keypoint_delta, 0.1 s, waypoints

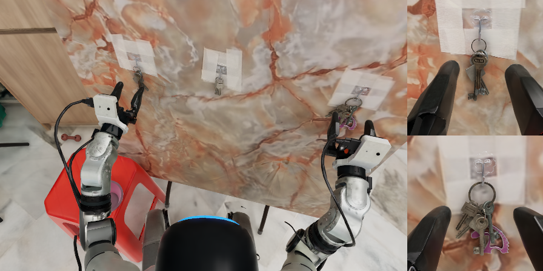R 317 478 329, 23 -13 96, 97 0 -23, 56. L -187 504 454, 24 -11 96, 97 -1 -25, 41. Camera 934, -1 85 53, 100 1 0

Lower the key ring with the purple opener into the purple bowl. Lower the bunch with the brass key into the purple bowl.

R507498517504500499495500501 L502497513496499501505499499
